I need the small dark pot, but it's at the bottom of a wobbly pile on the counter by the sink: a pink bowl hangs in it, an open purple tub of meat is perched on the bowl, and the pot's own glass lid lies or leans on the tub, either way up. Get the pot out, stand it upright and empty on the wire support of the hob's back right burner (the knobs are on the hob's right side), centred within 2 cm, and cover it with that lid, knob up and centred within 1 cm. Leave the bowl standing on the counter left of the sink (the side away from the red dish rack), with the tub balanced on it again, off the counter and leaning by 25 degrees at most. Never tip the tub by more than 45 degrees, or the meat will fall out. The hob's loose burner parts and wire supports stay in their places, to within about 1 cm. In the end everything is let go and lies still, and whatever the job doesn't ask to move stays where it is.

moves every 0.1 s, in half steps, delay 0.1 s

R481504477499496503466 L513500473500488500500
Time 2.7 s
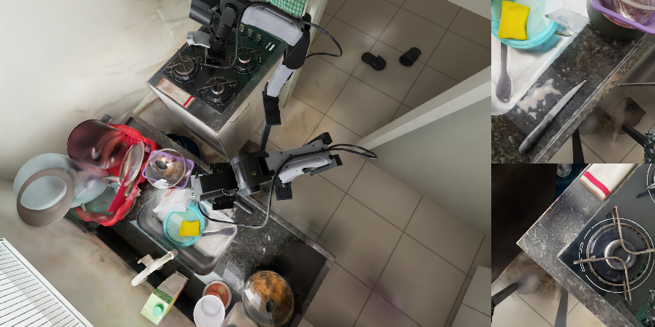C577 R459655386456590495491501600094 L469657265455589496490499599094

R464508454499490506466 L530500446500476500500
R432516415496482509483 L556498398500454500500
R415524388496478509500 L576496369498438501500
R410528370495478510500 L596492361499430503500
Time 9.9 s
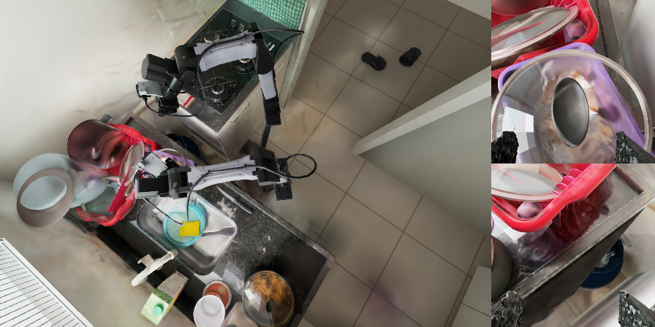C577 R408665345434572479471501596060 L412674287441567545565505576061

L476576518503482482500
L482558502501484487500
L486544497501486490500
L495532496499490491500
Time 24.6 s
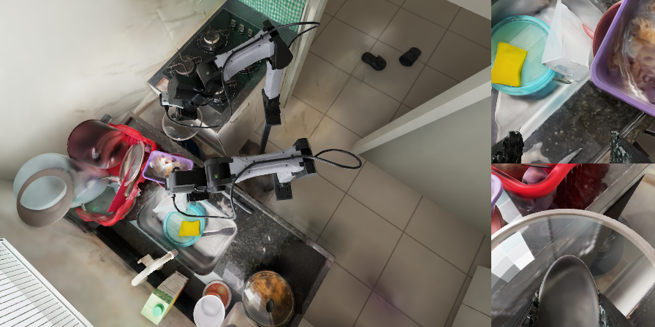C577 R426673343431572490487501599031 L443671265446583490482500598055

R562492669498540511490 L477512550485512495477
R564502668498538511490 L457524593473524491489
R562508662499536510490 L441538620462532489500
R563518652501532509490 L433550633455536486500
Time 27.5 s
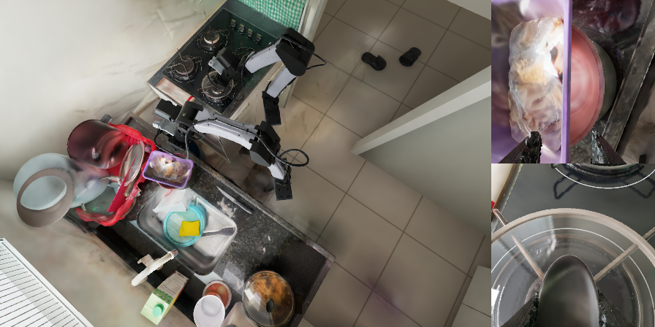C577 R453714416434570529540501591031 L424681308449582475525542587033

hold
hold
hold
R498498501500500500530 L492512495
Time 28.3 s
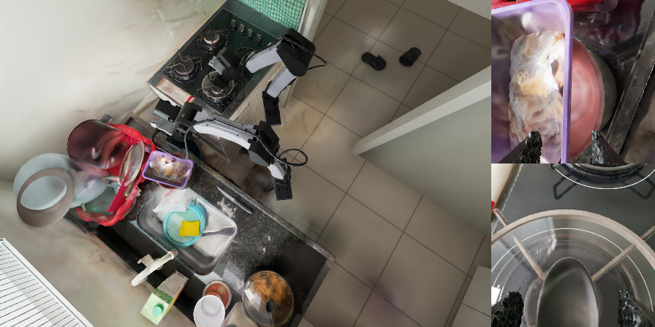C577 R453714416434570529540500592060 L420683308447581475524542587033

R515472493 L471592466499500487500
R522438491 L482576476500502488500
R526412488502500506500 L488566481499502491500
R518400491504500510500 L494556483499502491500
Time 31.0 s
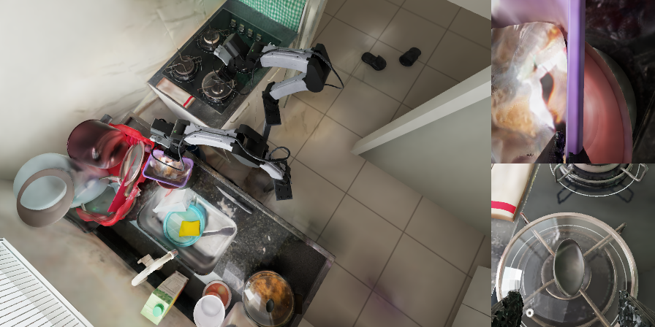C577 R463695412434570529541501591060 L413700302452584474526542587006

L488416503
L477376505503500508495
L488354481501494516495
L504348457501486523495
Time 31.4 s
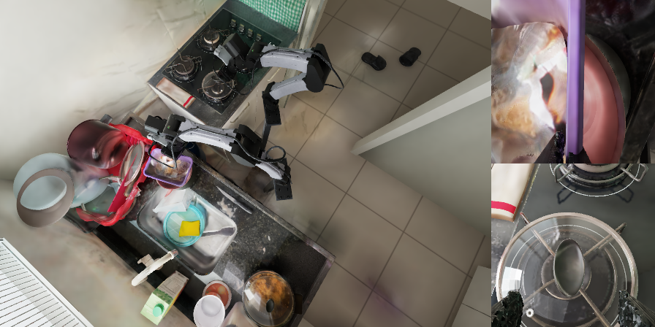C577 R463695412434570529541501591060 L414693302460588475531539587006

L543388418500476519495
L568410391498468520495
L594418372498464523495
L602428366497462521495
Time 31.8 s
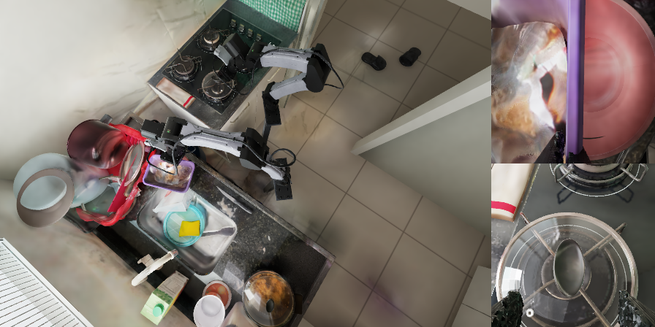C577 R463695412434570529541501591060 L422686291462588472523538589006

L611440365496462519495
L612448367495464518495
R483498477494500499472 L617454371492466517495
R468496454486500497472 L618456376492470517495
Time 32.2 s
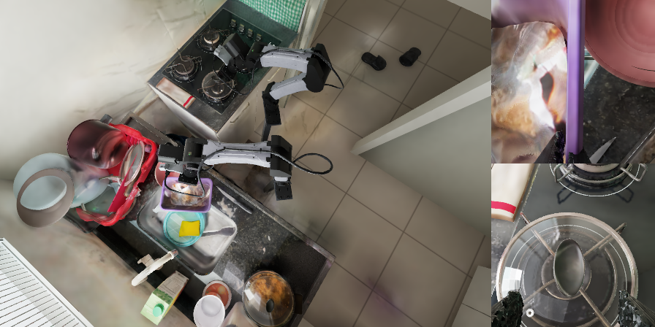C577 R462695412434570528540501591053 L440683270466588466505538592006

R442492416472504497487 L622458382492474514495
R428488394462510496500 L624462386491478513495
R422486377456516495500 L624466393490482511495
R426486372454520494500 L627472398492486510495
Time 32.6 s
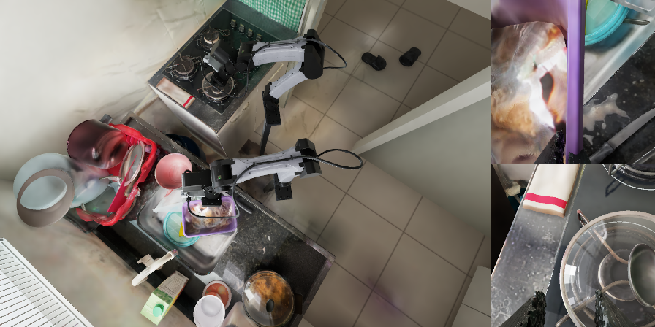C577 R452693395436576513535513593032 L462682250470587460487538591006

R434488366452522492500 L629476404493492507495
R441488362453522490500 L629478409493496507495
R451488356454522487500 L626478415492500505495
R456488353453520485500 L627480420492504505495
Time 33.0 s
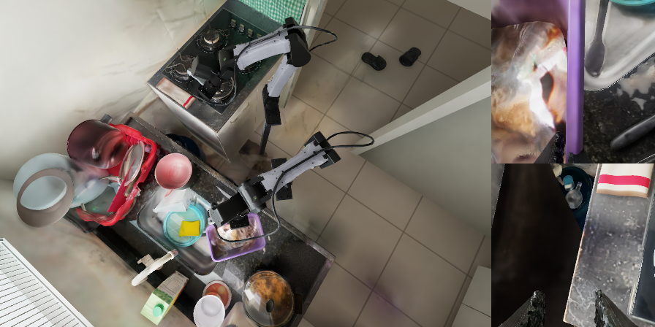C577 R441691370442581497540532586032 L485683232475586456474537589006

R467490348453518482500 L625482425490508504495
R475490341452516481500 L624484431489512505495
R486492336453514478500 L620484436489518505495
R493492336454514477500 L617482438489522505495
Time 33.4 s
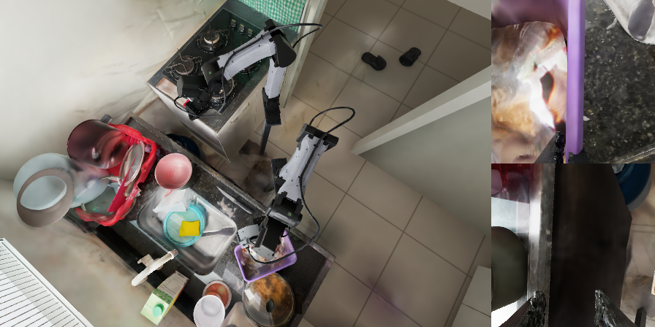C577 R434688344449584480547547575032 L511684217479587455465536586006

R501494352459512476500 L616484436488524503495
R506496368464512478500 L615480432486526504495
R508500400471510480500 L618466428481526503495
R507502422478508483500 L621456426478526502495
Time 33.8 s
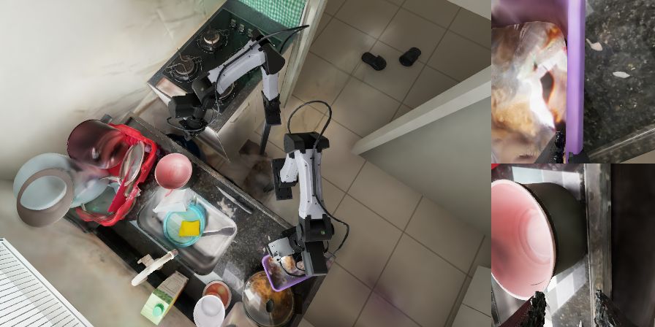C577 R433686320456583465555555563032 L536689208478589459463531588006

R505506456488506489500 L609456433477526501495
R503508479493504493500 L598458438477526501495
R503508493 L572456449477524501495
R502510496 L555454456477520498495
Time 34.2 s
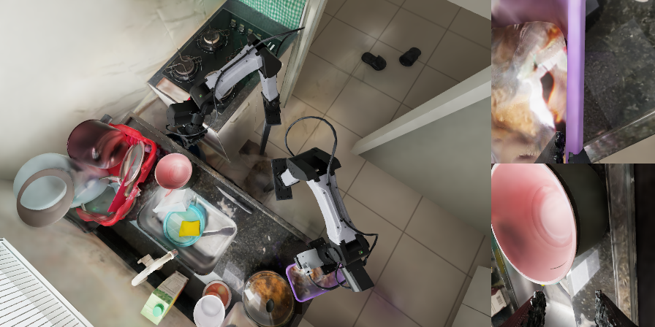C577 R434686312459582460560557556032 L556691200474588460466530589006

R501508497 L525452468478516500495
R501508497 L506452475480512498495
R501508497 L495454482481510500495
R501506497 L496454483484506501495
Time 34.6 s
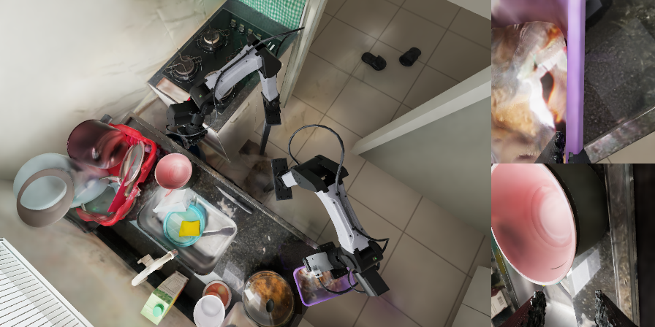C577 R434686312459582460561557556032 L562691197472587459471533590006

R501504497 L496454483484506501495
L498456482486504500495
L499462487486504500495
L498476494491502501495
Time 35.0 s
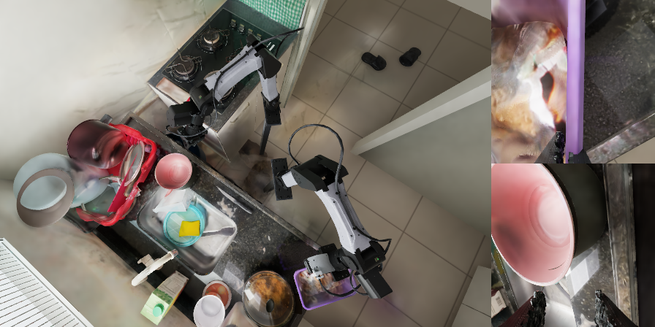C577 R434687312460583460561556556032 L562687195470585456473536589006

L499484498
L499488498
L500490500
L499492503
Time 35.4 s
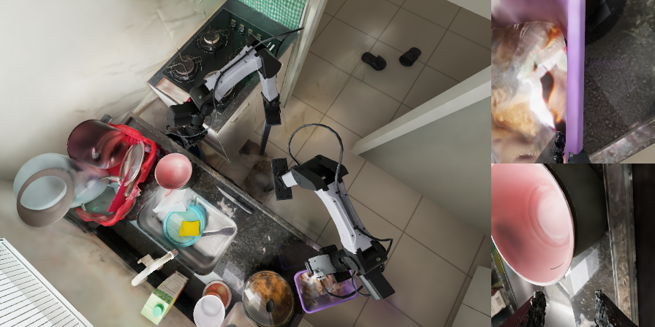C577 R434687312460583460561556556032 L561686194469584455473538589006

L499494503
L501496502
L500498500
hold
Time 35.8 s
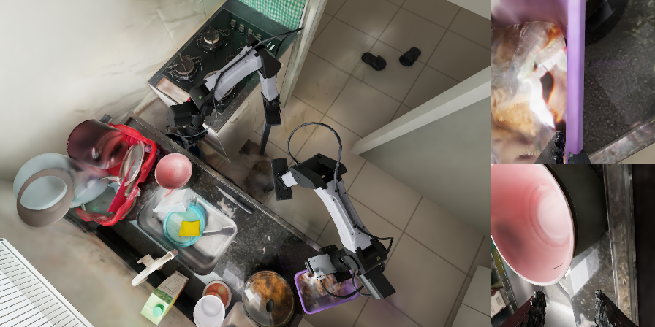C577 R434687312460583460561556556032 L561685195470583454473539588006

hold
R495514492
R489530483
R482558471500500496500
R480578465499500491500
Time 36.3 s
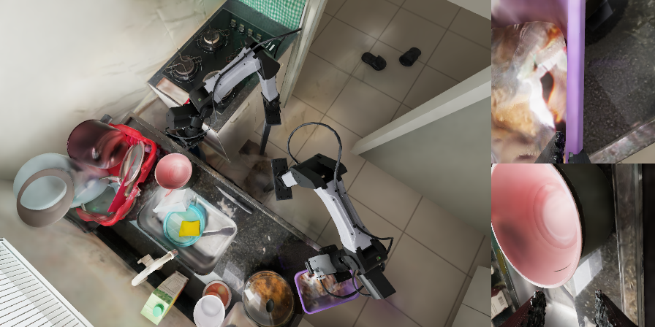C577 R432689309459581459559558556032 L561685195470583454473539588006

R480584468501502490500
R483576473501502490500
R486554478500502496500
R487540482
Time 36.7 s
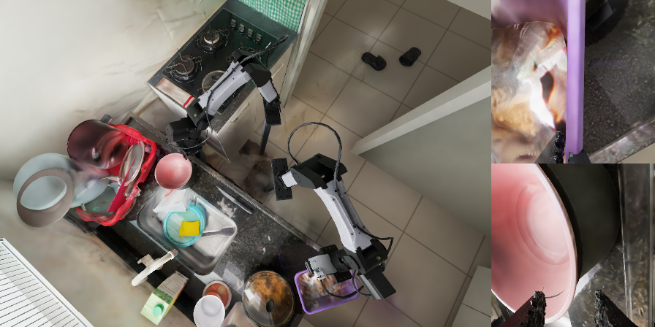C577 R428702304462583459561556557032 L561685195470583454473539588006

R490526488
R493522493
R496516498
R497506499
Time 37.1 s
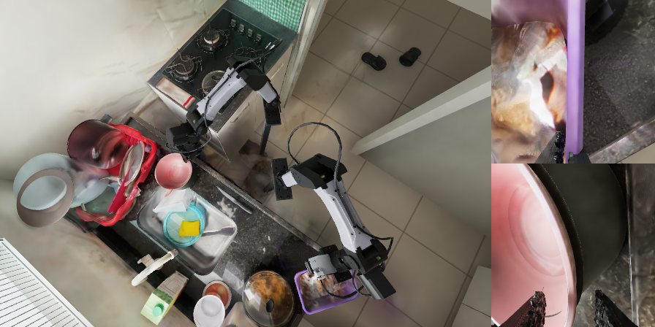C577 R426707302462583459561556556032 L561685195470583454473539588006

hold
hold
hold
R499498498499502498484
R499498498499502498484
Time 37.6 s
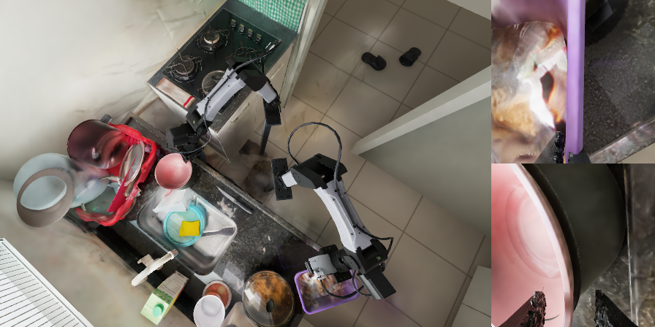C577 R426707301462583459561556556029 L561685195470583454473539588006

R499498498499502498492
hold
hold
hold
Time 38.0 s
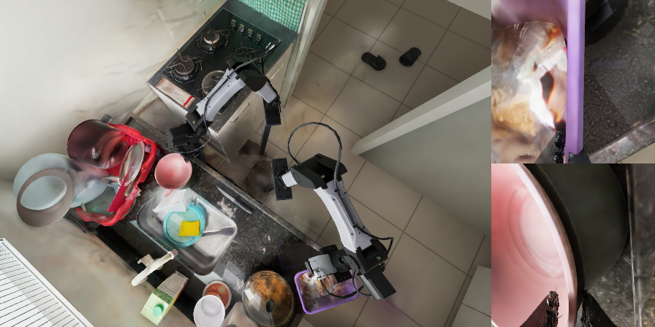C577 R426707301462583459562556555017 L561685195470583454473539588006

R501502502502500499483
R501502502500500500483
R504504502502500499493
R504506502502498499493
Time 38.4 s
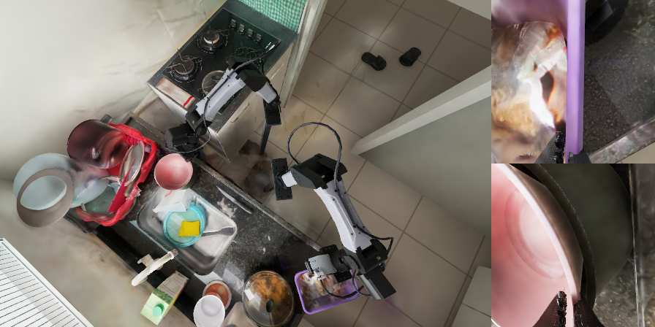C577 R425706301461583459562556555008 L561685195470583454473539588006

R504506502502498499493
R499482498
R496460498
R489414490
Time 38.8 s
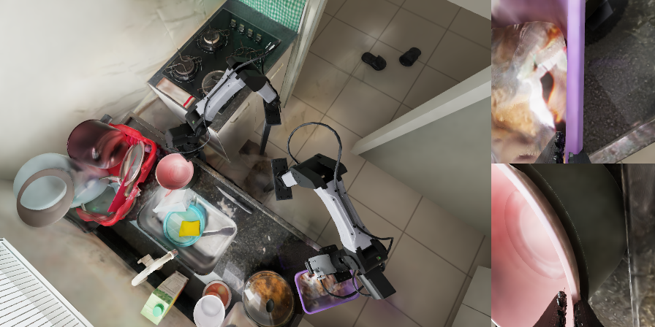C577 R426706302463584460563554556008 L561685195470583454473539588006

R483378487497500507493
R489356476493496511493
R504354469493492511493
R548408441495478510493
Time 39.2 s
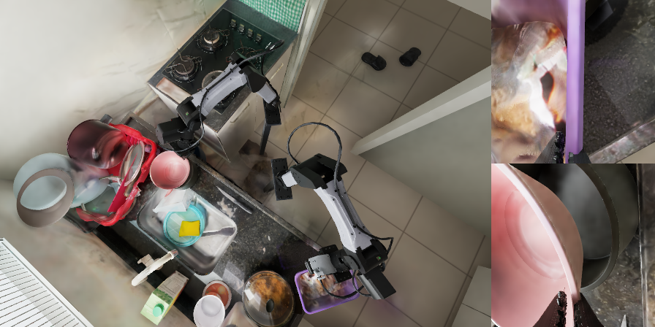C577 R427690301466585461564552557008 L561685195470583454473539588006

R581456415495466510493
R611496403497456507493
R623502406497454507493
R624496412494454506493
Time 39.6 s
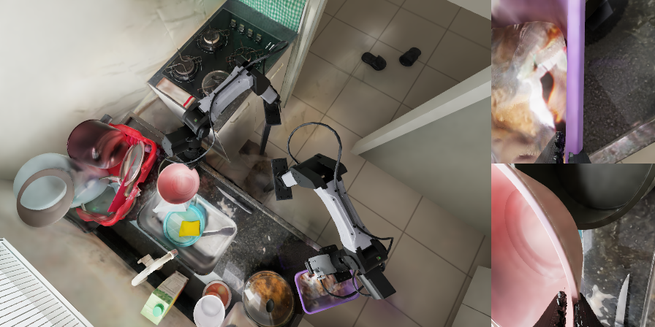C577 R440687286472585455552553568008 L561685195470583454473539588006

R621484414494456509493
R621480414491456508493
R622484413491454508493
R621494414494454506493
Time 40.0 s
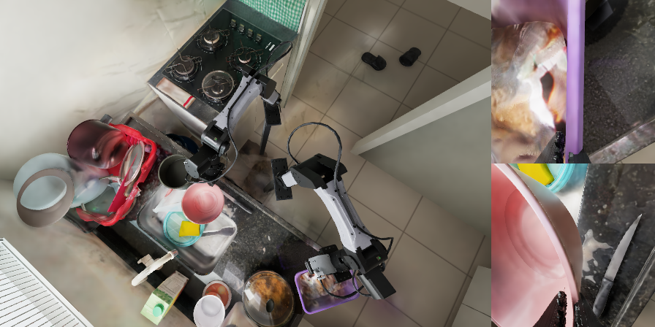C577 R461690269484584449533554578008 L561685195470583454473539588006

R620506412496454505493
R614512404496456505493
R614512399495456503493
R613504398493454504493
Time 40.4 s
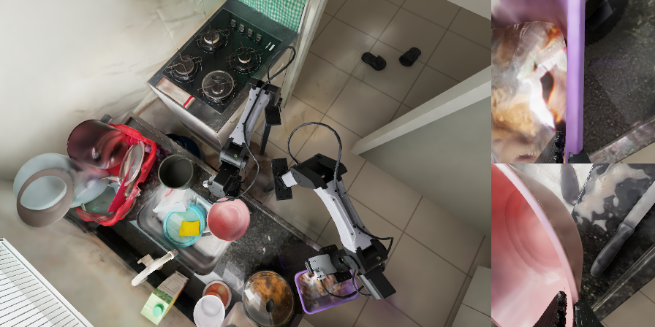C577 R483694254497584446512554584008 L561685195470583454473539588006

R615500401493454504493
R599512413493460504493
R585526425492464503493
R548542456494478502493
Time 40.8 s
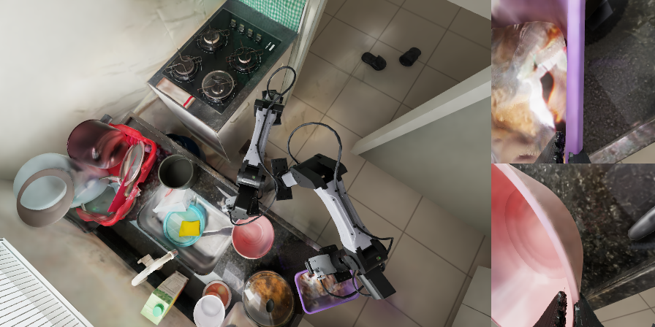C577 R502699238509584447491554584008 L561685195470584454473539588006

R517550478494488502493
R499546491495496503493
R496552505
R497544507
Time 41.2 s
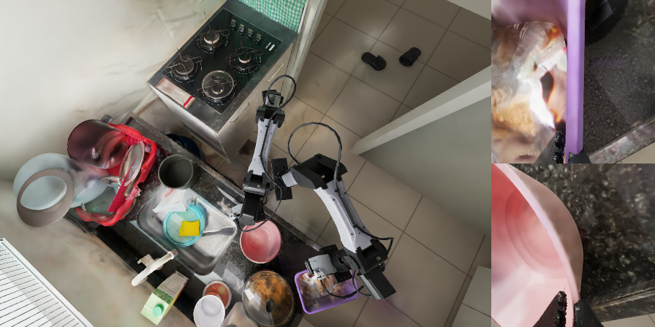C577 R507708234512583445485556581008 L561685195470584454473539588006

R496536505
R496526505
R497520502
R497512502
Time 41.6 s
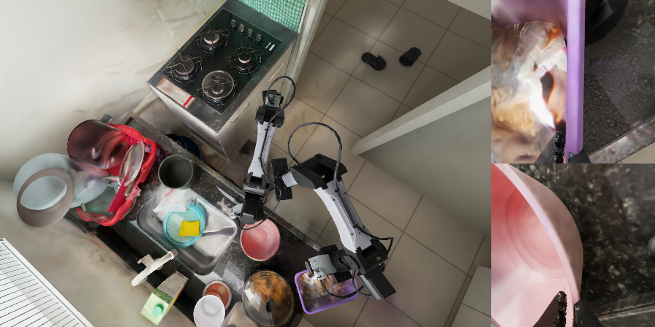C577 R507714234512583445485556582008 L561685195470584454473539588006

R497508502
R497508502
R497508502
R498508504
R498508504
R498504504
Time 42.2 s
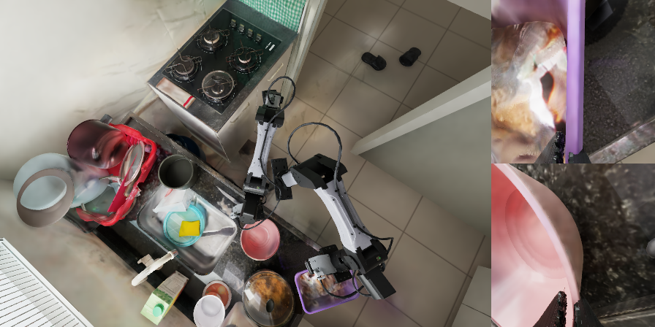C577 R507715234512583445485556582008 L561685195470584454473539588006

hold
R497500502
hold
hold
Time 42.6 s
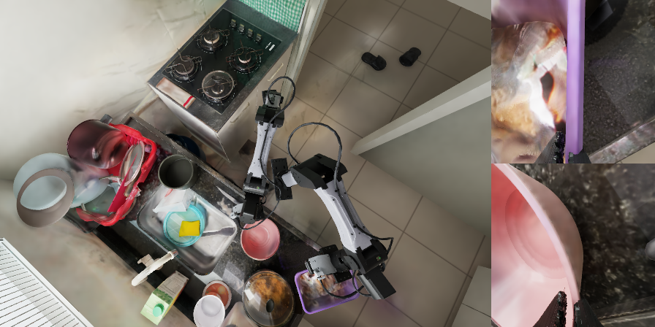C577 R507715234512583445485556581008 L561685195470584454473539588006

R497498502
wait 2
R499498503500500500529
R499498503500500500529
R500498500500500500520
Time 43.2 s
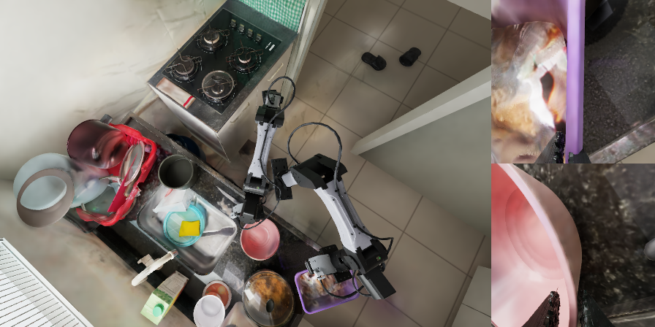C577 R507716234512583446484556582025 L561685195470584454473539588006

R498490497
R500490496
R500490496
R500490496
R500490496
R498470501
R497448507
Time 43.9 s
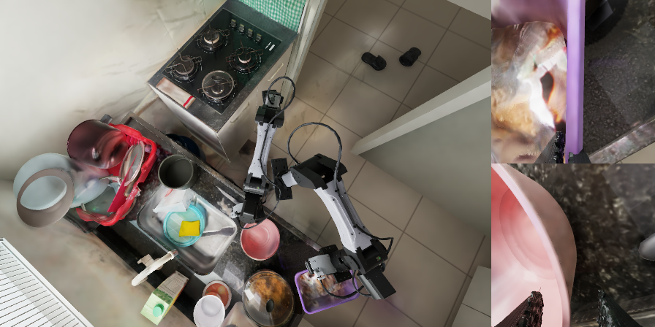C577 R507716235513584447484555582036 L561685195470584454473539588006

R494406513
R491364515491500501500
R461342527488502510524
R431342541487504517524
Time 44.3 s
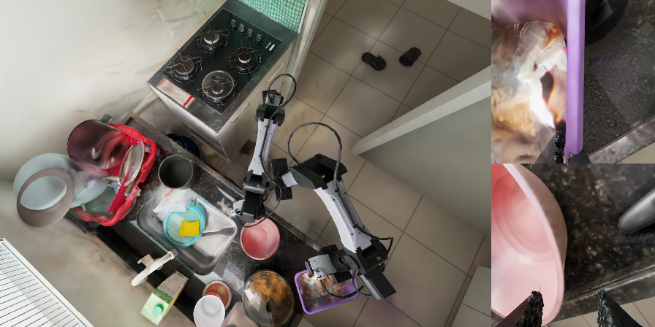C577 R508709240514587452485550586042 L561685195470584454473539588006

R390384565495508529512
R362426581503510538500
R349458594512512545500
R347480606520512547500
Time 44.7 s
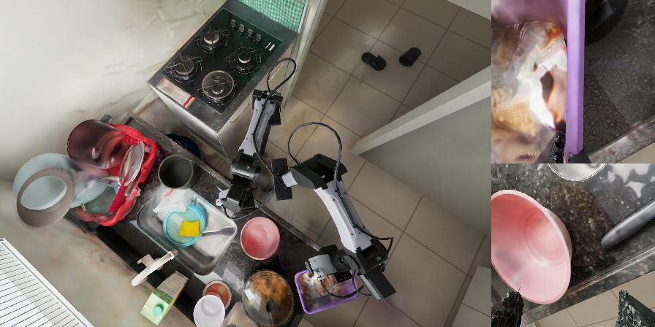C577 R491691249501587450483550585060 L561685195470584454473539588006

R349490610523512547500 L480496513500498500495
R350492611523512547500 L458492524500494500495
R350492614523512547500 L420484549500490500495
R349490613521512548500 L388478566500486500495
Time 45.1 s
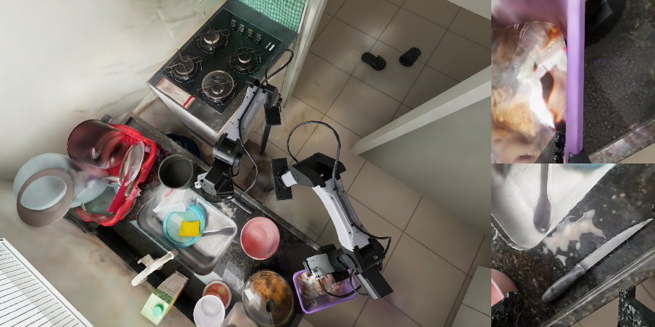C577 R467690266480589460481537591060 L558684196471584454473539588006

R350492614524512549500 L375484575501480502495
R351494616526512548500 L380496576501476502495
R354498617527512547500 L387520576507470503495
R356502620529512546500 L395536576508466502495
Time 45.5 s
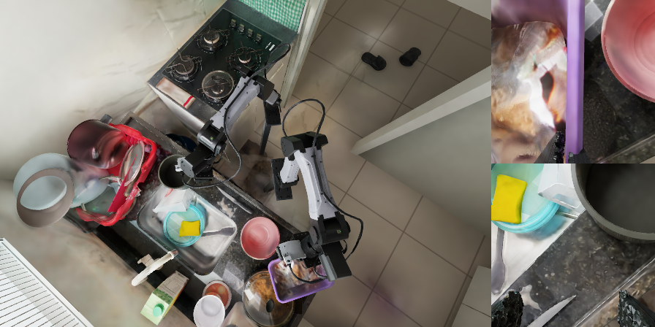C577 R442690282456585470481524595060 L535680207472582451473542586006

R374504611527510539500 L401550572508464502495
R392506602525510536500 L411560568507460500495
R420502579523506528500 L431562556506458498495
R442502565520506520500 L448560545505458497495
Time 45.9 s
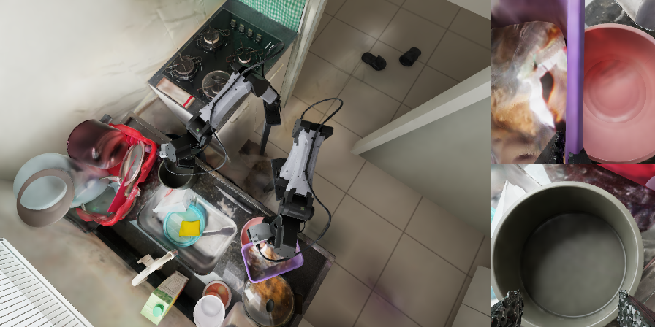C577 R420692297438576481483512598060 L512685220472583452470540587006

R467498542513504513500 L472548527500460496495
R484502527510502508500 L486538519497464495495
R497504518507502503500 L507526503494468494495
R500504514 L518520495496474493495
